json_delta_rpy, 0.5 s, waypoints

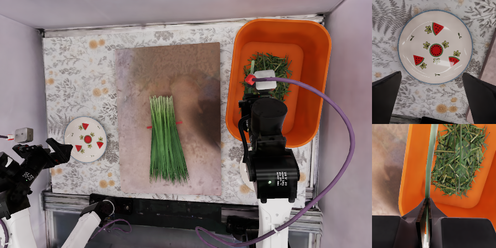R 486 -207 253, 59 12 -80, 18 -98 -2, 3. L 273 441 173, 53 16 -83, 30 -95 0, 87. Camera 477 -119 872, -10 14 -99, 9 -98 -15

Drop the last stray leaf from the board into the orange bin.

{"right": {"position": {"x": 71.9, "y": -62.7, "z": -103.2}, "rotation": {"roll": -0.3, "pitch": -3.2, "yaw": 3.6}, "grip": 0.03}, "left": {"position": {"x": 0.0, "y": -0.1, "z": -0.1}, "grip": 1.00}}
